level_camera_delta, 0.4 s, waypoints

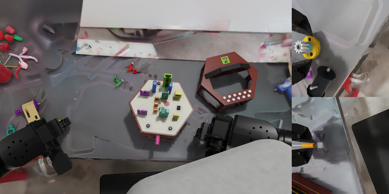R 212 902 143, 3 99 11, -95 0 30, 11. L -330 905 180, -17 94 29, -87 0 -50, 55. Camera 914, 0 95 31, 100 0 0

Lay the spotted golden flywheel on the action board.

R500500500500500500489 L501500502501500499458
